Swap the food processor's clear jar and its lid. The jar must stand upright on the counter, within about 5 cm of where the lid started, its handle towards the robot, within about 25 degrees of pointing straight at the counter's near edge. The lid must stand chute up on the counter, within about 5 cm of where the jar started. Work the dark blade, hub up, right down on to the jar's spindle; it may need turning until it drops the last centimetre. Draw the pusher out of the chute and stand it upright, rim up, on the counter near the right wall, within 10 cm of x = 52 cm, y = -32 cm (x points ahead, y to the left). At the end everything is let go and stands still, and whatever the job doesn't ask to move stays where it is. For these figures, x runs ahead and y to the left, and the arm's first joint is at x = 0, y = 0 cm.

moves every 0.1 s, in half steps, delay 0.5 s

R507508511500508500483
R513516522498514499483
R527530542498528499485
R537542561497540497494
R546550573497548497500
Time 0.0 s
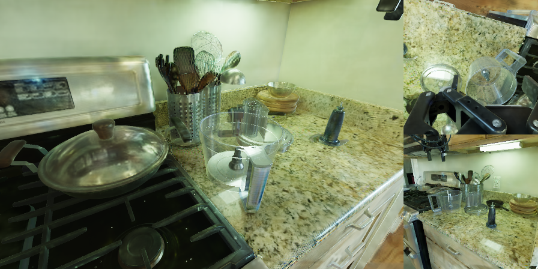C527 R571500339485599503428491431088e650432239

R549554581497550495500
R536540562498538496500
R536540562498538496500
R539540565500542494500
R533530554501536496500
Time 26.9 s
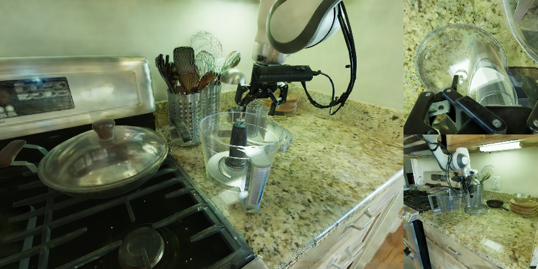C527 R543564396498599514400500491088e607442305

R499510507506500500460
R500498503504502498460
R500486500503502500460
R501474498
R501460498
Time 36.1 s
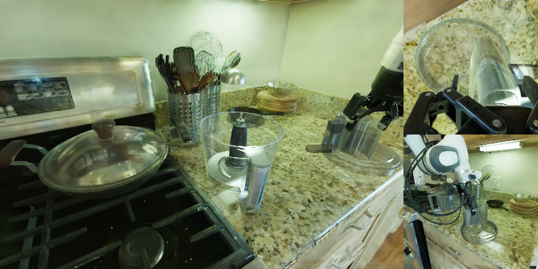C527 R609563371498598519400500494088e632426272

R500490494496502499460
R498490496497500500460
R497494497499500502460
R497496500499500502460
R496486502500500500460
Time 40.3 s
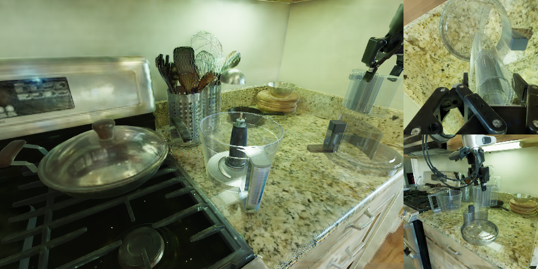C527 R617532384499598518400500495064e638426262

R553510577
R556528579
R556544579
R547552569
R536568557
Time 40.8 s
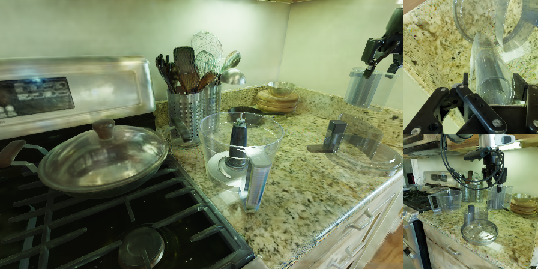C527 R626533397499598518400500495064e635427274

R528580545
R520572532
R513578522
R510576513
R506572508
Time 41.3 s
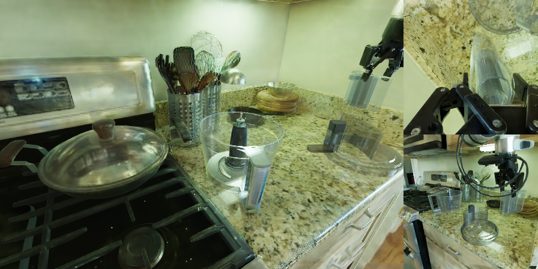C527 R636538409499598518400500495064e633429287

R505566504
R503556503
R501544498
R500534497
R498526496
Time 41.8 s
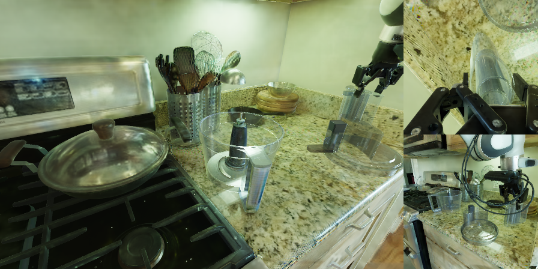C527 R638553414500598517400500495064e630433298

R498522496
R498520496
R498520493
R498522493
R498516493
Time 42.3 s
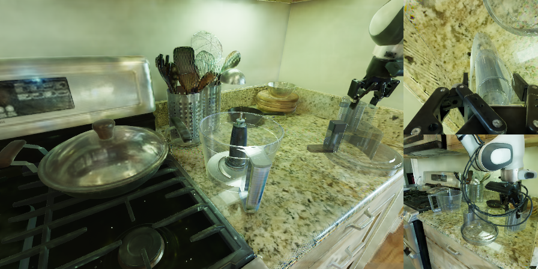C527 R639563415500599517400501495064e628437304

R498512493
R498506493
R498504493500500503524
R498502493500500503524
R498502493500500503524
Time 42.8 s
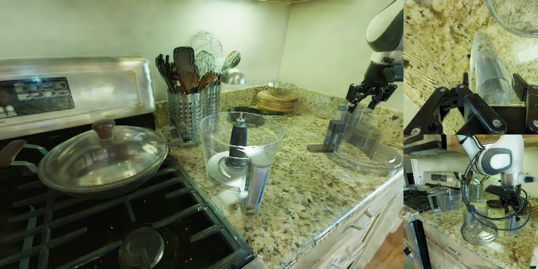C527 R639566415500598517400501495064e628438306

R499502492500500503518
R498502490499500502509
R498502490
R498500490
R498500490
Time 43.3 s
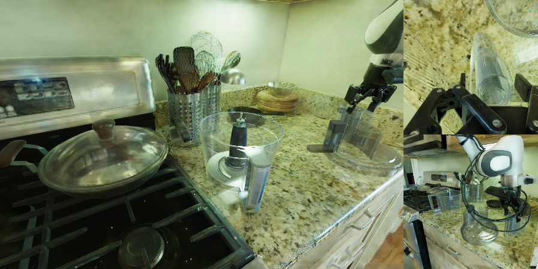C527 R639567415500598518400501495075e628438307

R500498494
R501496496
R500496497
hold
hold
